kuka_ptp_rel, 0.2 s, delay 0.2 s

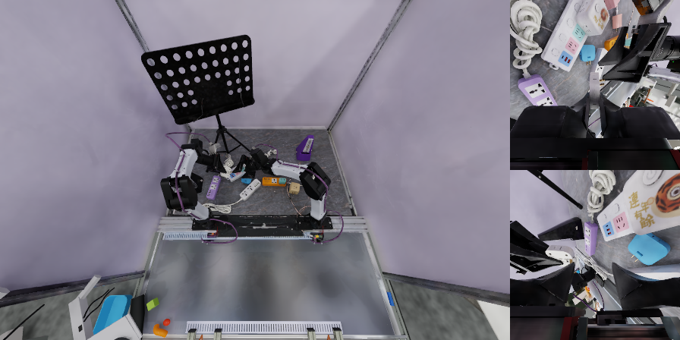R joints 47 112 76 -3 -21 66, 276 137 124, 21 78 -59, -4 -60 -80, 80. L joints 7 91 72 -67 45 15, 269 221 170, 13 -71 -69, -22 -70 68, 16. Camera -151 35 941, 48 0 -88, 0 -100 -1

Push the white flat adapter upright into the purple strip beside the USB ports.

R: PTP_REL {A1 0.03, A2 0.37, A3 -0.16, A4 0.32, A5 -0.02, A6 -0.10}
R: GRIP(78.7)
L: PTP_REL {A1 0.00, A2 -0.01, A3 -0.20, A4 0.29, A5 -0.41, A6 -0.19}
L: GRIP(0.8)
